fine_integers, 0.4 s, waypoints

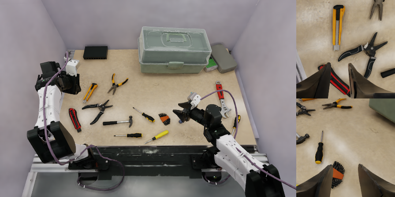R 239 -139 152, 64 75 -18, 76 -65 -3, 40. L 338 377 185, 62 -17 -77, -26 -96 0, 30. Camera -161 15 972, 48 -1 -88, -1 -100 0
23860,-13941,15221,-18825,-8381,-15534,4033,33757,37712,18452,28480,-3834,10319,3016

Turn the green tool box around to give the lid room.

25065,-17899,14361,-18707,-6288,-14541,4148,36669,35046,18067,27301,-2237,10519,2976
